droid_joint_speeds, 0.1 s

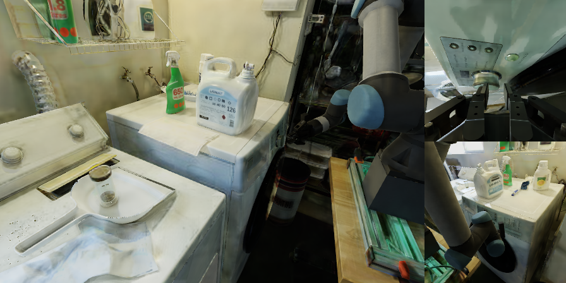R joints -261 -42 124 -103 -42 -74, 353 -201 44, 63 73 -24, -16 -18 -97, 23. Camera 331 713 484, 36 -79 -49, -90 -43 3

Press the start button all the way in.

[0.07, 0.11, -0.15, 0.01, 0.10, 0.03, 1.00]
